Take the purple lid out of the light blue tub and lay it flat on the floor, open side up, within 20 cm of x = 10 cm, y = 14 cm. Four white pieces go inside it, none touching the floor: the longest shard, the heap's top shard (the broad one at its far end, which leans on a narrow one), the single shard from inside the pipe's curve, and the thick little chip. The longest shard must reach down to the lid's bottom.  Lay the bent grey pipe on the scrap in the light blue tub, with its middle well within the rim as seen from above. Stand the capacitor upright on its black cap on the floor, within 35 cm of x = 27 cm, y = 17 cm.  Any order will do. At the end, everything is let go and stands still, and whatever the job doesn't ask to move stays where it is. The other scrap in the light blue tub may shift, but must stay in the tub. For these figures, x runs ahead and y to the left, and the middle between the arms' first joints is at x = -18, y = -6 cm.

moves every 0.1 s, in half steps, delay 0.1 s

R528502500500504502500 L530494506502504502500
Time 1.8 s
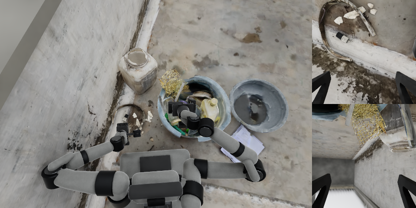C569 R532715336496562579400501494089e605703249 L449781306498596528507529404089e401687245

R556506498500506502500 L555490512504506504500
R576504499500510504500 L583482518506510502500
R548504499498506504500 L555488512504506500500
R546504499500506504500 L552492508504506500500e525502546
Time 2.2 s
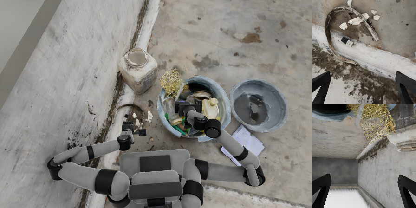C569 R541715336498561579400500498089e606709244 L459779308496595531503531405089e403691253

R558508498500506502500 L555490512504506504500e534504558
R574508499498510506500 L573482521506510504500
R546506499498506506500 L545490515504506502500
R544508499498506504500 L543494513504504502500
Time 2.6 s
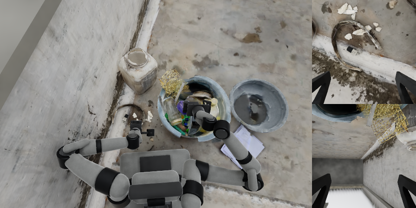C569 R552715336501561579400498503089e607715239 L471776309497594534498534406089e409693264

R556510496498506502500 L551492516504504506500e544510557
R574510497500510506500 L577486519506508504500e559510568
R546510499500506506500 L549486517506506502500
R544510499498506504500 L545490519506506502500
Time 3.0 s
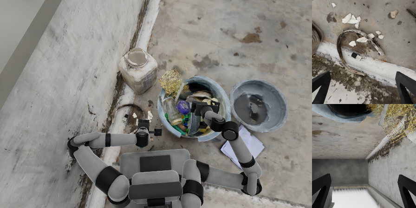C569 R563716336504561579400497507089e606719235 L481775311496593535494535407089e417696274

R556510498498506502500 L553490522506504506500
R574510497498508504500 L576484525506508504500e572508555
R546510497498504504500 L551492512502506502500e550492533
R542510497500506504500 L543490519506504504492
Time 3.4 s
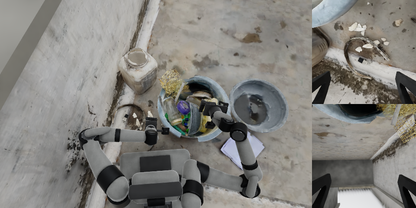C569 R574717336507561579401495512089e606722232 L492772314494592538489537408089e426698282

R556510498498506504500 L554490526506504506492
R572514497498508506500 L574486527508506507500e584492538
R546508497500506504500e496522500 L549492513504504504500e559482522
R542508495498506504500e496524502 L549488521506504504493
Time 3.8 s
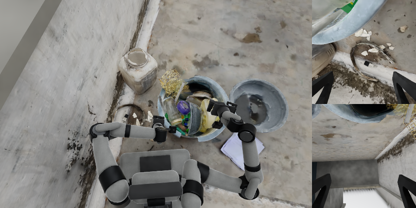C569 R585718336509562578402493517089e605725230 L502771317492591541485539409081e438697288

R554498498500506502500 L556490528506504506493
R570496499502508504500 L572488527505506508500
R544506499500504504500 L547490513504504506500e562466506
R540508497500504504500 L543492517504504506495e564462500
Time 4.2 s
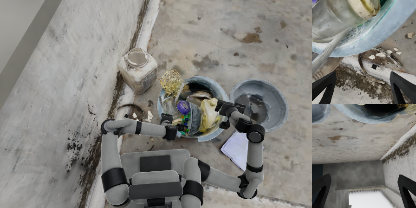C569 R597719335512563577403492521089e605728230 L513769322490589544481542411074e451694291

R554504498500506504500 L552494526505506508495
R572506497500510504500 L574490529507508509500
R542506497 L551494514506506504500
R538506499500504504500 L547500511506506504500e567470487
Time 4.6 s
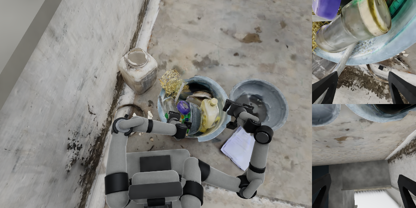C569 R607720335515563576404490526089e605729230 L523767326487587547476543413069e465688291

R554506498500504504500 L555506520505504508500e586466478
R572506497500508504500 L576498525509508509500
R540504499 L556498508504506504500
R538504499500504504500 L546508507504506506500
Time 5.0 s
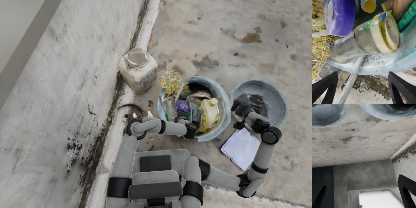C569 R618721334517563576405489530089e605729231 L535768328485585550471545415069e479684287

R524504500e502492496 L525508512504502504500e541500487
R516504499e502492494 L518502505e518504495
R522506501498502500500 L532506506504504504500
R522506501e502496502 L528506506e533510490
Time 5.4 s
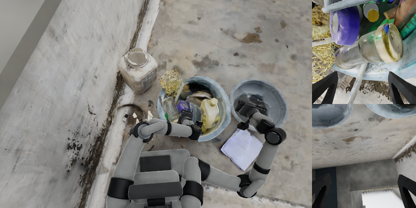C569 R624721334517563575406487532089e605728231 L539769330484584552469546417069e486684285

R532506500500504502500 L540508503502504504500
R526504502 L534510502500502504500
R520504499 L535512514504504504500
L527516518
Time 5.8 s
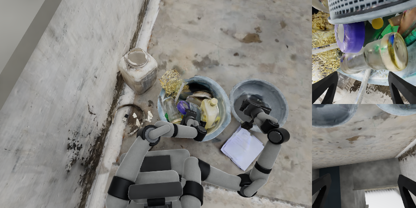C569 R630722334519563575407487535089e605728232 L546771332482582554466546418069e493686282

R496500502 L521514519
L517510517502502502500
R496502500 L515510513
L513508509
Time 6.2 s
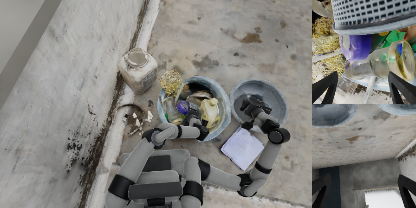C569 R630721334519563575407487534089e605728232 L549773335481581555464547419069e498689280

L511506509
Re502492494 L509506511
Re502492494 L509506511
L511506511502502502500
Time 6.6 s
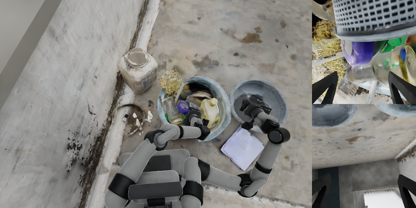C569 R630722334519564575407488534089e605727232 L551774337481581555464547419069e501690279

L508504507
L504502502e498508504
Le496506506
hold
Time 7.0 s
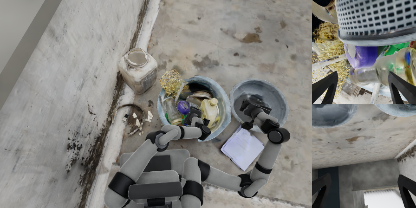C569 R630722334519564575407487534089e605727232 L552775338481580557462547421069e502692278

hold
hold
hold
hold
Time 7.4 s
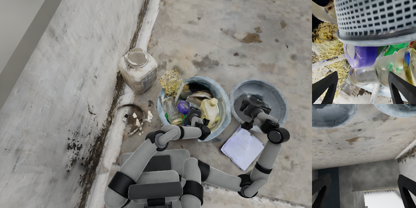C569 R630722334519564575407487534089e605727231 L552775338481580556462547420069e501692279

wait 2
L497522514500506498500
L492544526502514496500
L490548533502510498500
L487538539
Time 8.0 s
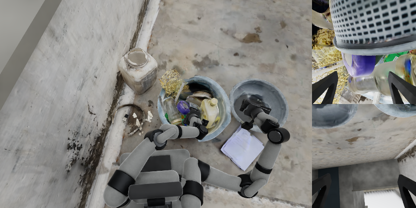C569 R630722334518564575407487534089e605727231 L552781340485581557459547422069e500695280

L498526530e493536508
L507524513e491534507
L501522508
L497516514
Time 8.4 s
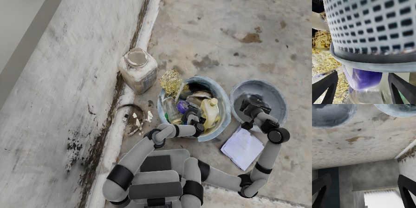C569 R630722334518564575407487534089e605727231 L551786345486581558458548423069e498702282

L499512514
L503512510
L503510508e494518506
L501508510e491520507
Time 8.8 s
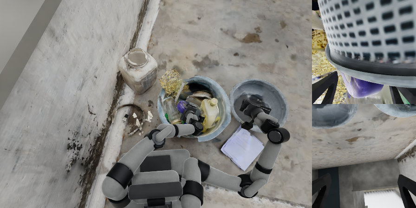C569 R630722334518564575407487534089e605727231 L550788348486580558459548423069e498705282

L497512508
L496510506
L496504502502500500492
L496504496502502500492
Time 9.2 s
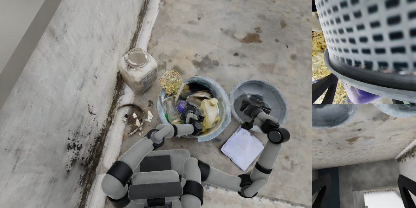C569 R630722334518564575407487534089e605727231 L550790349486581557459548422067e497708283

L496504496500502500493
L494504498502500500487e483512509
L494502496502500500488e481516511
L495508492498500500485
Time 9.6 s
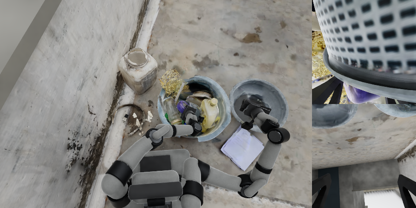C569 R630722334518564575407487534089e605727231 L550790348486579559458549424050e496708283

L496506498498500500485
L496506498498498500485
L496506498498500500485
L496506498498498500492
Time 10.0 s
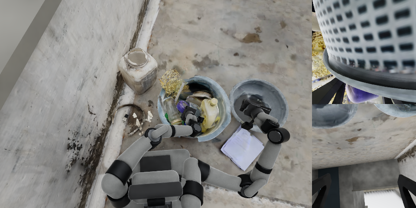C569 R630722334518564575407487534089e605727231 L550790348487579560458550424046e495709284

L496506498498500500492
L496506498498500500492
L496506498
L496504498
L496504500
L496504500
L496504500
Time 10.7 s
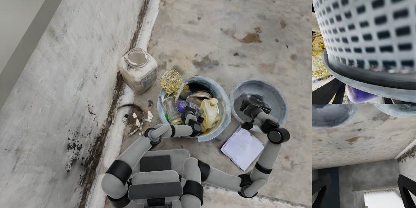C569 R630722334518564575407487534089e605727231 L550790348487579560458550424046e494709284

L494504500
L496504500
L496504500
L496504500
L496504498
L496504498
L496504500
L496494496
L495484492
L489472487
L481464487500500500490
L469456488500502498490
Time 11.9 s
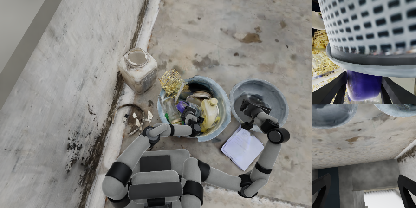C569 R630722334518564575407487534089e605727231 L549786346488580559457550424043e491706286

L459452489500504496490
L457436485498506494490
L459422485499508492490
L479404485503512490490
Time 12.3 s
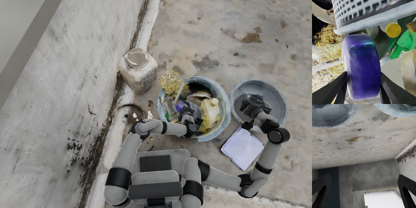C569 R630722334518564575407487534089e605727231 L544776341496582557456550425042e480696290

L505386486507516488490
L496410474509514489490
L473450460507510492490
L451474459506504496490
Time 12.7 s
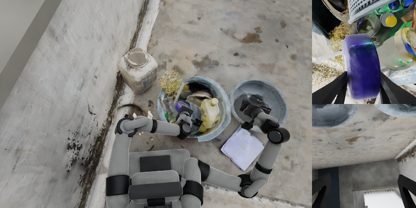C569 R630722334518564575407487534089e605727231 L541760334507583556454552428042e467685290

L469476482508502497490
L471482480508504497490
L460486471508504495490
L446488462506504494490
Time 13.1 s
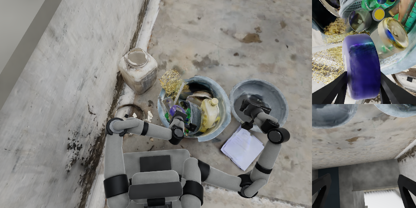C569 R630722334518564575407487534089e605727231 L532757327510582556455554429042e456684289

L463494479506502498490
L461500487506502498490
L455504487508506495490
L437514484506504494490
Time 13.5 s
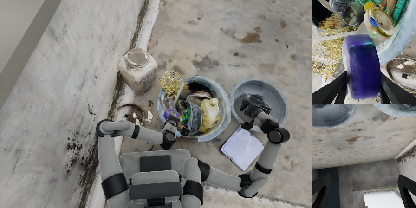C569 R630722334518564575407487534089e605727231 L522758321511582556456555429041e446684287

L462504495506504496490
L470506502506504496490e471484480
L462516505508506495490e466486476
L442526504506504496490
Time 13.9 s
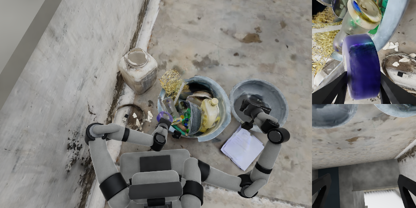C569 R630722334518564575407487534089e605727231 L511762319513581556456556430041e436684283

L463512508508504497490
L471508510508506495490
L465518508508508495490
L441530508506504498490
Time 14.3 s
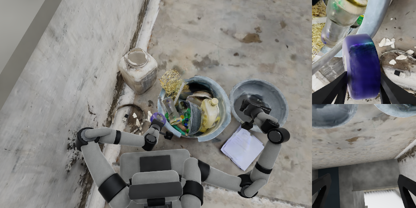C569 R630722334518564575407487534089e605727231 L501768319515581556457557430041e428683278

L465514512508504497490
L468516522508504497490
L464528528508506495490
L446540528508504497490
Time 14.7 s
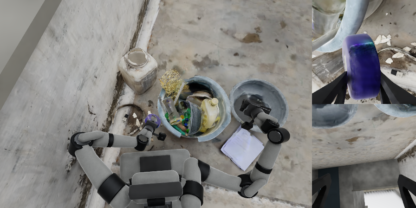C569 R630722334518564575407487534089e605727231 L492774319518581556458558430041e422683273

L466522522508504497490
L486524533508506495490
L493536548509508491490
L486550555509506493490
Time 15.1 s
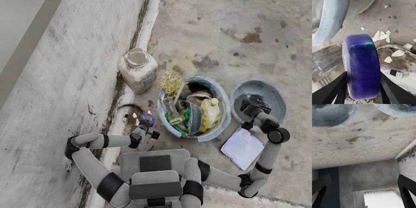C569 R630722334518564575407487534089e605727231 L484782324521580557459560431041e419686271

L500524536508508495490
L515520543509510493490
L522528556511510489490
L513540567511508489490
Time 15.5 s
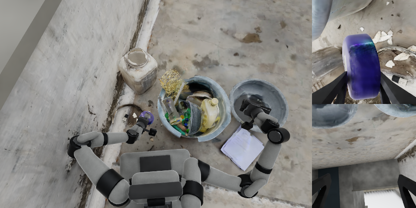C569 R630722334518564575407487534089e605727231 L481791331526578557461563432041e418692273

L517526539507508492490
L521522542509508493490
L524528556511510491490e509554515
L520540565511508491490e513566517
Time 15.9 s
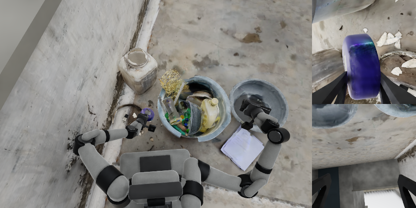C569 R630722334518564575407487534089e605727231 L482799341532575558464566435041e419701276

L516532535505508492490
L520532531505510492490
L523530552507510490490
L520538565509508491490
